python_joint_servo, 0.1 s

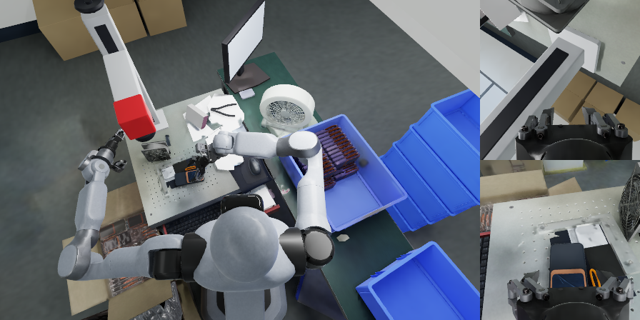R joints -153 -82 100 77 68 -23 -35, 438 240 55, -10 65 -76, 99 16 0, 90. L joints 58 -21 -28 -82 72 -20 3, 644 547 182, 93 -8 -35, -17 77 -62, 45. Camera -107 8 1214, 46 -2 -89, -6 -100 -1
right.servo_j([-2.662, -1.438, 1.749, 1.338, 1.182, -0.403, -0.604])
right.gripper.move(0.090)
left.servo_j([1.011, -0.370, -0.496, -1.435, 1.251, -0.353, 0.045])
left.gripper.move(0.045)

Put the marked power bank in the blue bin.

right.servo_j([-2.665, -1.445, 1.751, 1.331, 1.185, -0.405, -0.603])
left.servo_j([1.006, -0.367, -0.491, -1.436, 1.255, -0.355, 0.045])
left.gripper.move(0.044)
